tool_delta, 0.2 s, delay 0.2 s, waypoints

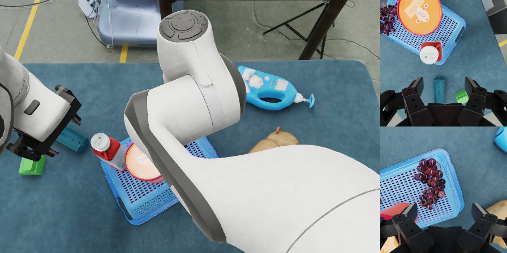R -21 604 276, -1 100 3, 98 0 20, 85. L -271 482 185, -2 100 2, -47 1 -88, 65. Camera 843, -3 92 38, 100 3 0

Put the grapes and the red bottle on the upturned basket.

R479507497500497497499 L507507495499503502499
